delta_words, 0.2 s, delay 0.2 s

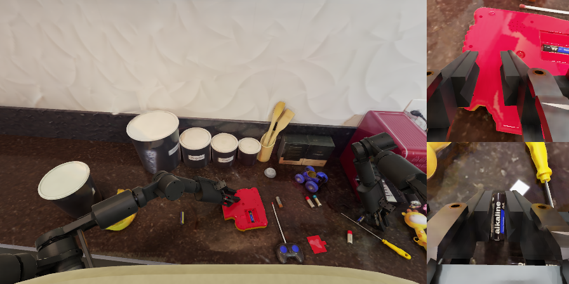R 639 756 350, 47 80 -37, -80 21 -57, 13. L 85 732 459, 72 65 24, 32 0 -95, 22. Base. Camera 779, 0 68 73, 100 0 0

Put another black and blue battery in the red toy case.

R left 3 away 2 tipaway 0 close 13 L down 3 near 2 tipleft 1 close 1 B500500500
